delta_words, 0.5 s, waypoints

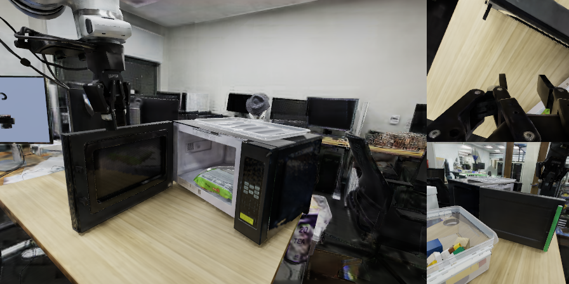R -218 81 468, 7 99 7, 9 -8 99, 40. Camera 363, 1 23 97, 100 -6 0

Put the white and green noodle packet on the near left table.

R right 77 down 26 away 6 tipaway 4 ccw 12 tipright 3 close 1
